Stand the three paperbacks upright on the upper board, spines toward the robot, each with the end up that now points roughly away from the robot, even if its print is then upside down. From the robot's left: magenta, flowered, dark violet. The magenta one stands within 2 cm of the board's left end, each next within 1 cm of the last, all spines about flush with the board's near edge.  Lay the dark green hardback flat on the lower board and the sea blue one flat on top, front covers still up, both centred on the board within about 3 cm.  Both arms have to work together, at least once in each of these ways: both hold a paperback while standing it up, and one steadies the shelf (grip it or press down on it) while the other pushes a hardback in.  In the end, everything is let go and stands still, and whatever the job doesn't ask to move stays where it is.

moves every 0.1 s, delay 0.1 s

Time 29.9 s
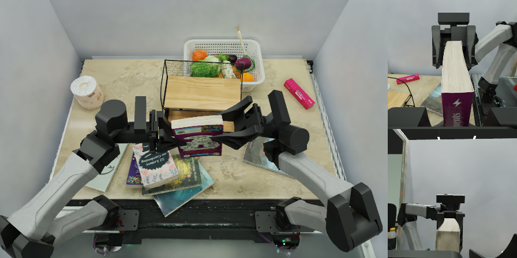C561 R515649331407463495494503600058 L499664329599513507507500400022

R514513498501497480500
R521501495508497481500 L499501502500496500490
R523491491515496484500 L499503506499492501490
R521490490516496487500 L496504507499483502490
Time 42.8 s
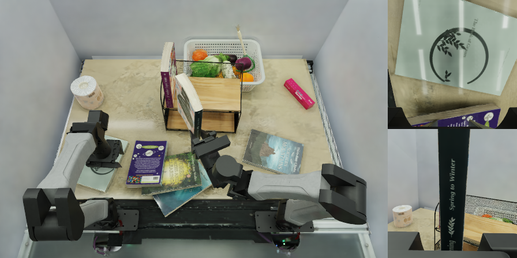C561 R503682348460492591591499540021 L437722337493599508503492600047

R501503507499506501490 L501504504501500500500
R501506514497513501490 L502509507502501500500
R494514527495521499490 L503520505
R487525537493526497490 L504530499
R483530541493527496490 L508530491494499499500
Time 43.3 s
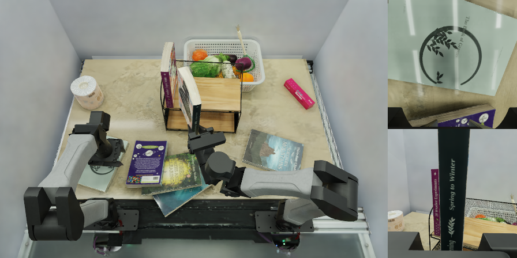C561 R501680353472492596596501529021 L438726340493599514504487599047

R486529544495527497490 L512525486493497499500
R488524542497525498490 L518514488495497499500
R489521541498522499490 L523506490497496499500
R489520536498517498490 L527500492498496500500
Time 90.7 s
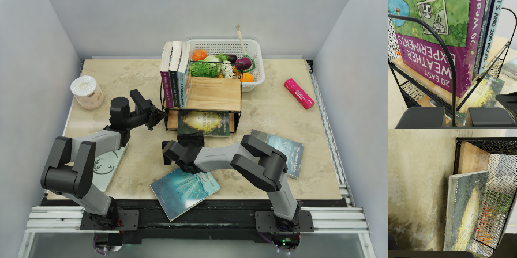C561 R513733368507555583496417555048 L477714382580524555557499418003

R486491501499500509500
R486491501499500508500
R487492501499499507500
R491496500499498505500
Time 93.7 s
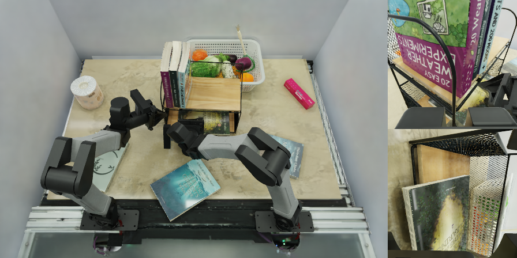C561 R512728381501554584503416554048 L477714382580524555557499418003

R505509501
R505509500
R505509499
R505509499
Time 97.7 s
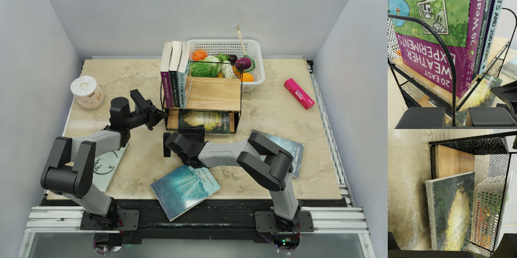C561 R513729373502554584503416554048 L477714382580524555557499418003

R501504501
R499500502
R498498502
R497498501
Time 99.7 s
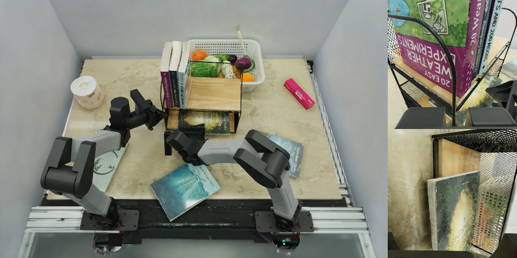C561 R514731376503555583501417555048 L477714382580524555557499418003

R500498517
R501498515
R501498512
R500499508
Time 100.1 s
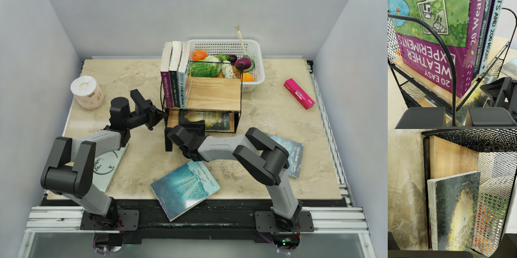C561 R514731380503556583501417556049 L477714382580524555557499418003

R499499505
R499499504
R499499503
R500499503
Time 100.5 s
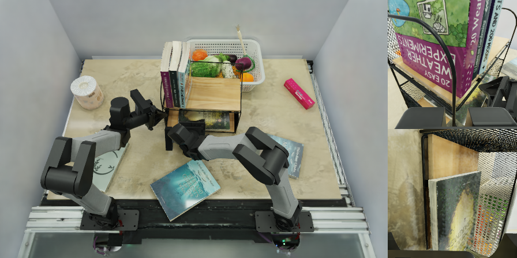C561 R514731381503556583500417556049 L477714382580524555557499418003

R500499503
R500499503
R500499502
R501499502
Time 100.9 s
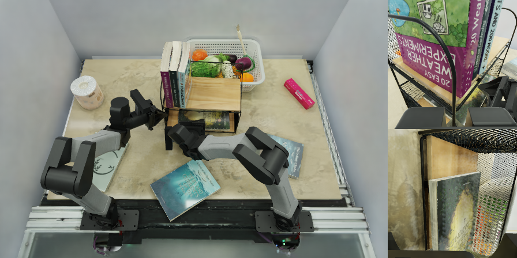C561 R514731381502555583501417555049 L477714382580524555557499418003

hold
hold
hold
hold
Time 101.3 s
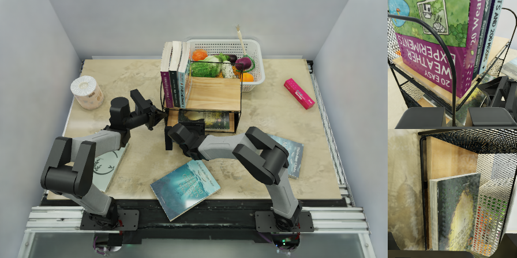C561 R514731381502555583501417555049 L477714382580524555557499418003

R503496494499502499500 L500500498500501500538
R505492487499503498500 L500500498500501500538
R503482473499502499500 L500500498500502500530
R497470460500500501500 L500503498499502500508
R486463444500495504525 L495503492498503500500
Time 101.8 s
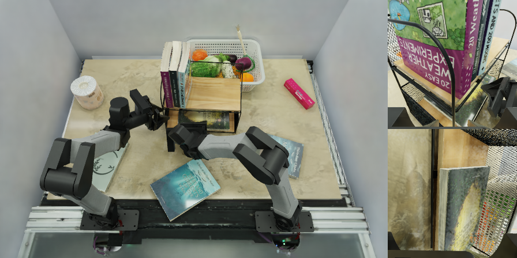C561 R517732378508559580496420560049 L477713382580524555557500418042

R478462432500489507525 L491503486497504500500
R479477420496484505513 L479499478495503500500
R484492413493481501500 L471494473495501499500
R485502409490479499500 L473495473488495497530
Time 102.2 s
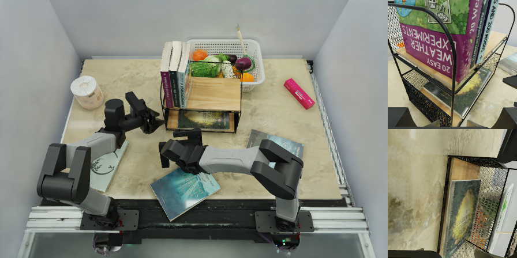C561 R509722359495561579490421560075 L471715377579529554557494418040

R485504408488478499500 L481500475481490496530
R485503409488477501500 L497508476471486496517
R485502410488477501500 L505514478464481496500
R486502410487477500500 L509514482462477498500
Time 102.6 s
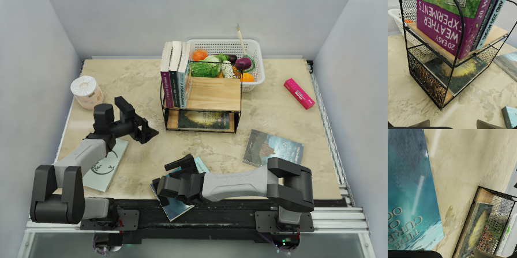C561 R501722331479569569470428563074 L465717366574541553565474428070

R487502410487478500500 L512508485463474500500
R483503419488481503500 L512502490466471503500
R479502428489484507500 L511501491467468506500
R485512451492490506500 L511502492469465510500
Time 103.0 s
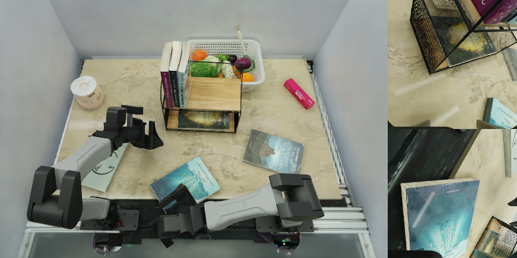C561 R495724305465576554453436560074 L469723355562566542579451462070

R494525469495494503500 L510504492470463513500
R505529483498497498500 L510506495474460517500
R516529491500499493500 L510508496478458521500
R519523492500499493500 L513507502487456525500
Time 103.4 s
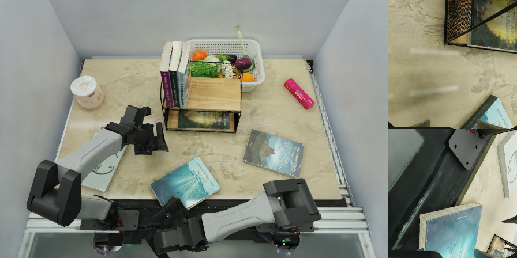C561 R490729298457576549453436560074 L473726345532591528593464509070

R516516492499499495500 L515506507494455529500
R514511491499499497500 L524506515506459528500
R514510491499498497500 L533507521516463526500
R514510491499498497500 L538514522519474518500
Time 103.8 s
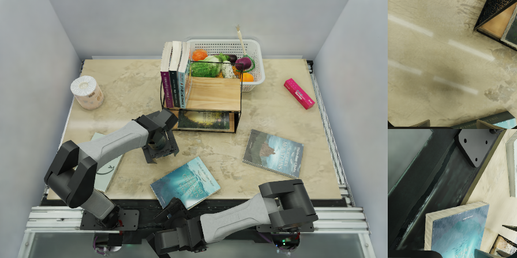C561 R490730298459577549452436560074 L480729342493596526591496541070

R514510492500498497500 L537522521519482510500
R510506493 L521526516513488506500
R505501496 L510526511508492504500
R502499498 L504518508504494502500
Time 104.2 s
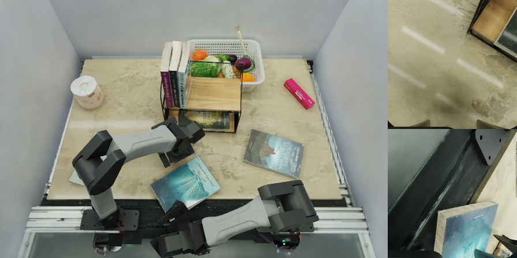C561 R493733296460578548449438559074 L488737345479591536586499551070

R501498499 L502513503502496502500
R500497500 L501511500501498502500
R500497500 L501510499
R500497500 L501510499
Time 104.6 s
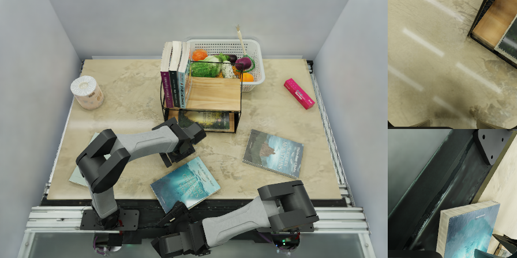C561 R494734296461578548449438560074 L488738346478590538585498553070

R499496500 L502509499
R499497500 L503508499
R499497500 L502507499
L502504500
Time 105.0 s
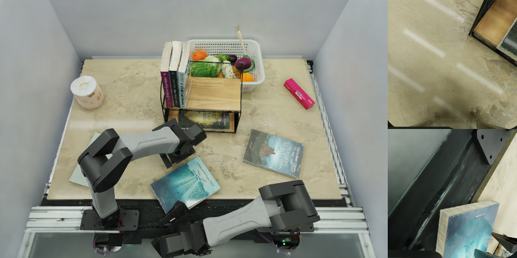C561 R494733296460578548449438560074 L488740345477590537585499553070

hold
hold
hold
hold
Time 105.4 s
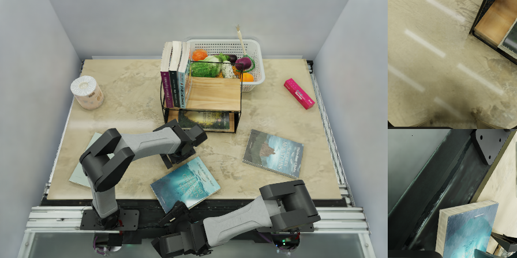C561 R494733295460578548449438560074 L488740345477590538584499554070

R497500502 L501500498
R495499504 L502499495500499500500
R493499510500501499500 L506499492500500501500
R491499515500502499500 L508498490501502501500
R488499521500508499500 L513497492501508501500
R485498525500513499500 L517495497502513501500
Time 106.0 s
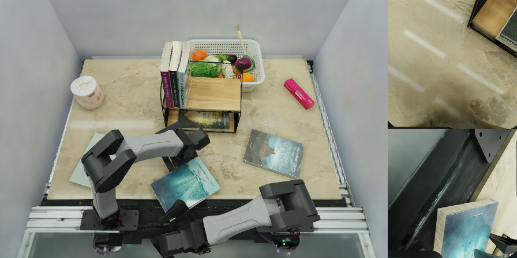C561 R494733297461578548450438560074 L490740343477589539585499552070

R481500525500518500500 L520495501502518501500
R482503525500521500500 L524495503501522500500
R482504527501524501500 L525496502499525500500
R483503531502525502500 L523497500497526501500
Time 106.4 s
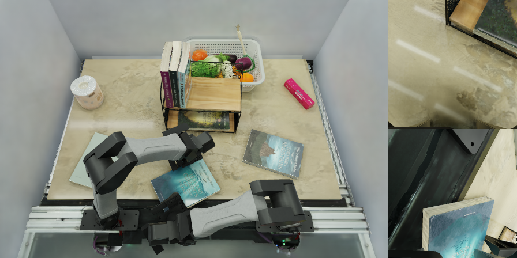C561 R490732303471580552457440568074 L495740344483587546592498539070

R483502533503525503500 L521498496496526501500
R483502534504524503500 L520499493495525501500
R486503530504519503500 L516500491495521502500
R488503527505515503500 L513502489494517501500
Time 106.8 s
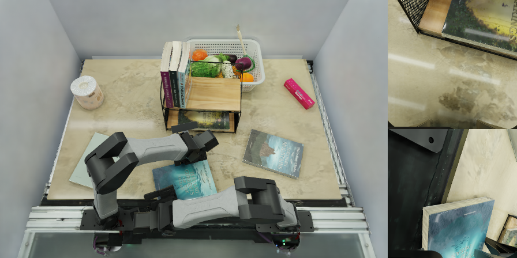C561 R485731308482581555474442577074 L500739346491585551598498521070

R494504516505511502500 L511503494493513500500
R498505507505509500500 L509503499493511500500
R501506496505506500500 L505504506492509499500
R500507486505504501500 L502504513491507498500
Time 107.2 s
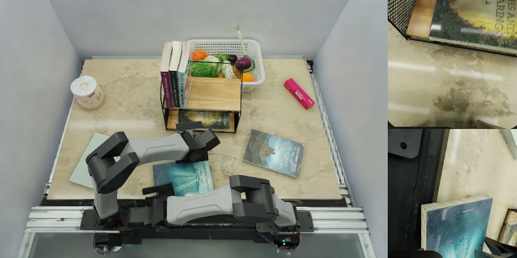C561 R485731310486580558484440578074 L502739347494586551599501510070

R509507486504502501500 L493503511489505498500
R519509488 L486499509489504498500
R531508498502501498500 L483497506490503498500
R532501504 L482496502491503498500
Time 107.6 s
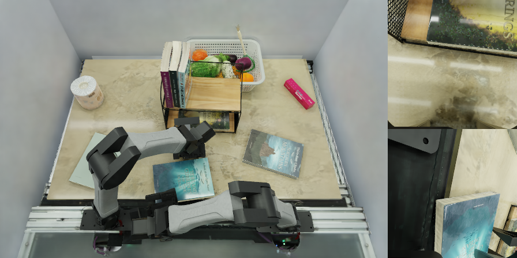C561 R490734305486579559483439577074 L497741351495590543600501509070

R522497505502502500500 L487495499493502498500
R512498504 L489495499496502499500
R504499503 L490495499497501500500
R503499503 L490495499
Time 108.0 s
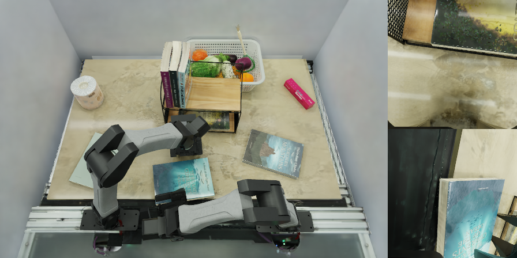C561 R495733306486579560483439577074 L497741351498592539600499508070

R501498503 L490495499
R501498503 L490495499
R501498503 L490495499
R500498502 L494495499
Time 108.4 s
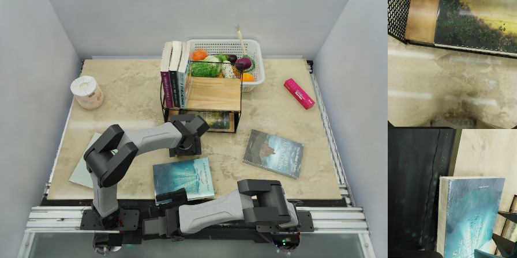C561 R496733306487579560483438577074 L495741351497593537600500508070

R500498502 L499495499
L502495499
L503496500
L502498500
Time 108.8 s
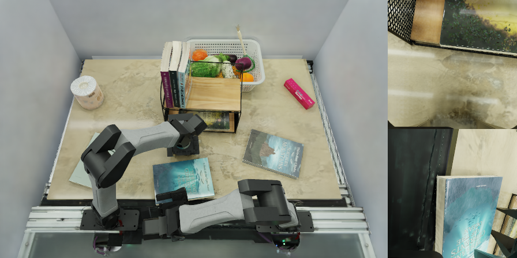C561 R496733306486578561484437576074 L494740351497593537600500508070

hold
hold
R498502502500499500500
R496503503499497500500
R497506507500495500500
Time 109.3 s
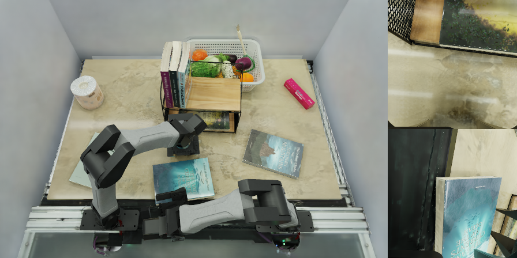C561 R495733306485578561485437576074 L494740351497593537600500507070

R499509510500493498500
R503510513500494496500
R507514516500495495500
R508516518500497494500
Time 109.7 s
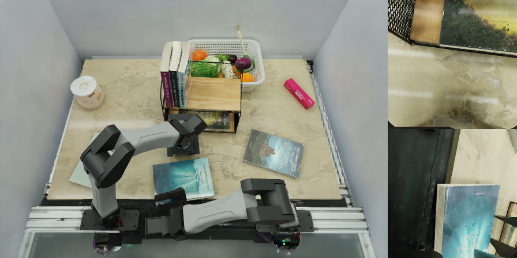C561 R493734307477577559482437575074 L494740351497593537600500507070

R510518520500499493500
R510518522501501492500
R511518523502503492500
R511518523503503493500
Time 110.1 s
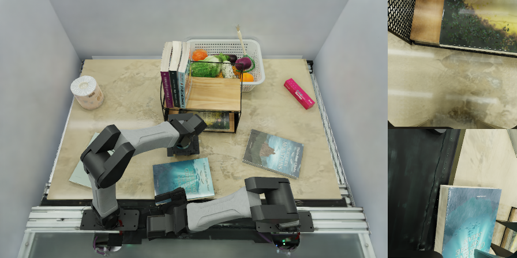C561 R493734307475579556479439576074 L494740351497593537600500507070

R511518523503504493500
R512518523504504493500
R512517523504505493500
R512517523504505493500
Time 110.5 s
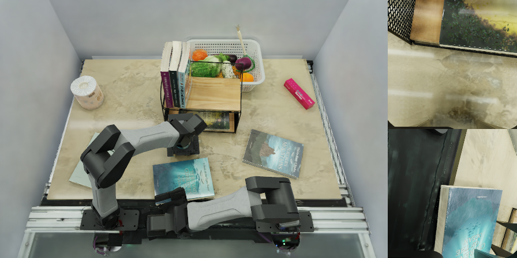C561 R492734307475579556479439577074 L494740351497593537600500507070

R512517523504505493500
R512517523504505493500
R512518523504505493500
R512518523504505493500
R512517523504505493500
R514515521504505492500
R516513519504506491500
R517507514504506491500
R518500509504506491500
R514494502504504493500
R501489491502502499500
R494487489
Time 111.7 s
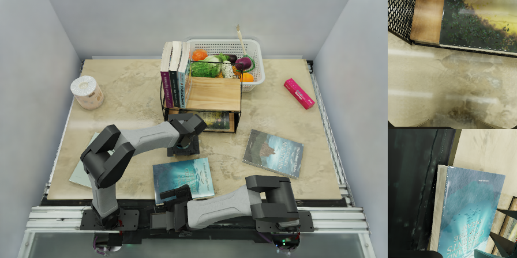C561 R499733309485579559477439576074 L494740351497593537600500507070

R487485487500500504500
R486488491499500505500
R488491495499500504500
R491493497500500503500
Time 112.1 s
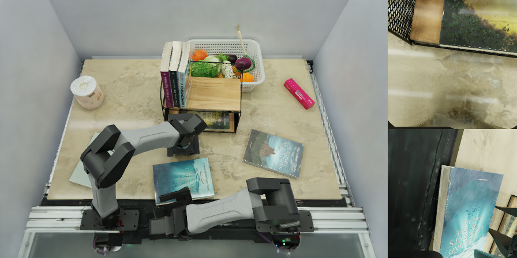C561 R499731306485579560477438575074 L494740351497593537600500507070

R491493497
R491493497
R491493497
R492495498
